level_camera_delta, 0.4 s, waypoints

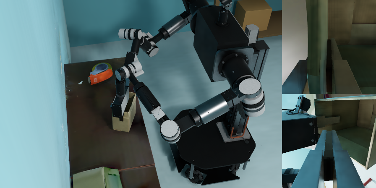R -73 1284 1395, -20 54 -82, 13 84 52, 0. L -97 1382 1265, 0 100 0, 24 0 97, 2. Base. Camera 1516, 0 69 72, 100 0 0

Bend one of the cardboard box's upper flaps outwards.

R500500500 L500500500500500500498 B516511500
